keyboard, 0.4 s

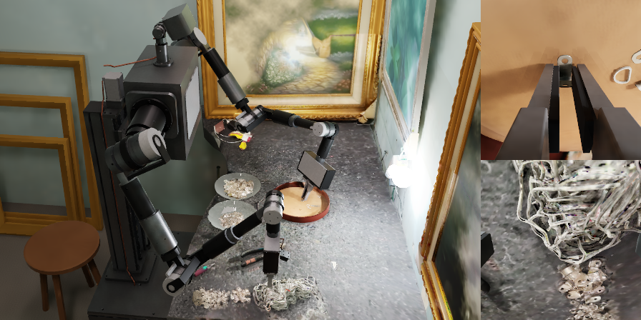R 94 1203 1141, -1 100 0, -10 0 -99, 82. L 251 1267 1601, -30 94 -17, 49 0 -87, 7. Camera 1287, 0 56 83, 100 0 0

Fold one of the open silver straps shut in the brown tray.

L> d3 w2 k2 j3 z14
